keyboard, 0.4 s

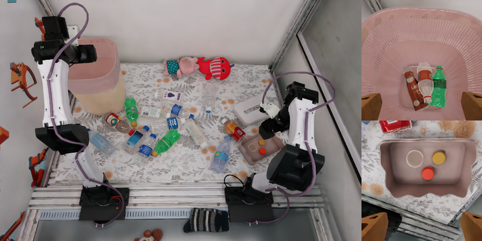R 389 775 388, -1 100 -1, 90 1 43, 69. L -379 600 629, -11 71 69, 99 1 16, 75. Camera 958, 2 87 49, 100 -2 0

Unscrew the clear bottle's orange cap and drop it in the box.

esc
